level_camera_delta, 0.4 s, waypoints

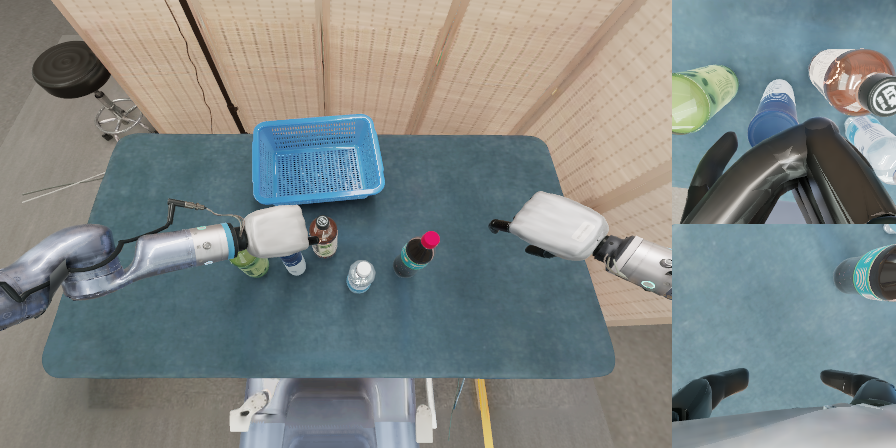R 335 489 171, 0 100 1, -83 0 56, 56, tips -12 93 120, -25 140 134, -27 83 82, -42 84 70, -57 82 62. L -93 546 184, 0 100 -1, 99 0 16, 75, tips 20 83 130, 33 146 135, 32 80 80, 45 82 66, 61 82 59. Camera 740, 1 92 38, 100 -1 0

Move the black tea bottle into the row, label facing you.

R500500500500500500506t500500500i500499500 L540476529502511500506t500500500i500500500
